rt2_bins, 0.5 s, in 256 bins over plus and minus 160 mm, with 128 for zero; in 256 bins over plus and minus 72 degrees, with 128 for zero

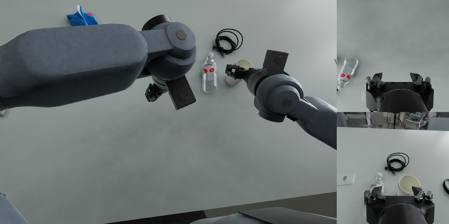R 555 -215 138, 72 -20 -67, -18 -98 10, 80. L 449 57 122, 21 -20 -96, -33 91 -26, 75. Camera 152 205 696, 37 -24 -90, -9 -97 22

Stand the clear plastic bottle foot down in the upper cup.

0 153 151 126 131 165 125 68 128 128 128 128 128 128 68
